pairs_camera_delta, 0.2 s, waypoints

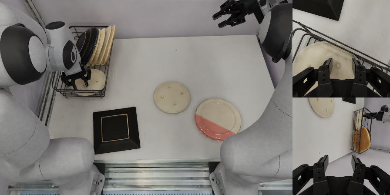R 312 -329 954, -77 32 56, -64 -37 -67, 48. L -308 -58 1051, 4 61 79, -92 33 -20, 40. Camera 973, -4 -48 -87

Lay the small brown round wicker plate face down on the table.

R: position x=+0 y=+0 z=+0 rotation rx=+0.1 ry=+0.1 rz=+0.3 grip=+1 | L: position x=-3 y=-5 z=-4 rotation rx=-1.0 ry=-0.6 rz=+0.0 grip=+1
